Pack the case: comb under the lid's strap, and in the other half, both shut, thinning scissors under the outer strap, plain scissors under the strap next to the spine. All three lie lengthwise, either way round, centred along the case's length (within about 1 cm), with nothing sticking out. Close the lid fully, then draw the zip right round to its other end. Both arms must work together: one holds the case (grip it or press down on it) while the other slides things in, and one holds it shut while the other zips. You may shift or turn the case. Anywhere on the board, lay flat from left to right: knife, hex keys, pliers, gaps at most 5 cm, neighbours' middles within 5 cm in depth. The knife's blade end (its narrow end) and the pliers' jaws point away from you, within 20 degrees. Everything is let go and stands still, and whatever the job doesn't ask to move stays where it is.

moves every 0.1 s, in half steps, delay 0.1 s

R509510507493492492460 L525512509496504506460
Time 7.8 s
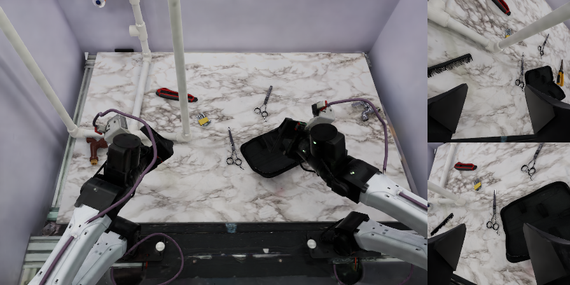C560 R553700365468538587589544514089 L463696355513554583579444524088

R518520517483484485460 L551524520491506515460
R518520517482482483465 L552524522491506515460
R511510517484478483492 L555514534498502516475
R502500510485472484495 L555492545505496513479
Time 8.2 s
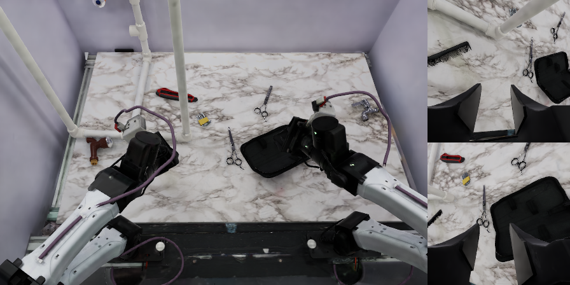C560 R557705367469548582591539512045 L471706354514566574586455523039

R505500513484470483500 L567480555510498513491
R511504517484472481500 L582478560509500511500
R512508514483472479500 L579484563507498512500
R512510513481470480500 L580488560507498512500
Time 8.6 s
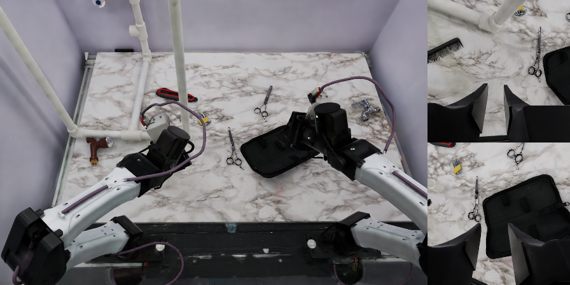C560 R560707369466558574593532517042 L481712358509573568592468522025

R514510514481472480500 L583482561509498511500
R517510515483472479500 L587486560507498512500
R516512513483472479500 L585492556506500515500
R516512513482474477500 L584496553504500516500
